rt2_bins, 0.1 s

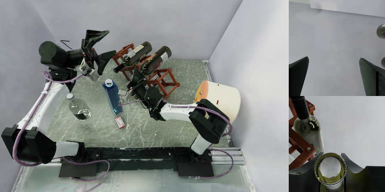R 366 20 275, 80 59 14, -14 -5 99, 26. L 333 112 480, 15 -98 16, -2 -16 -99, 86. Camera -126 -3 854, 52 -4 -85, -1 -100 4

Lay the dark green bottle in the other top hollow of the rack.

0 129 126 124 130 128 128 255 128 128 128 128 128 128 0
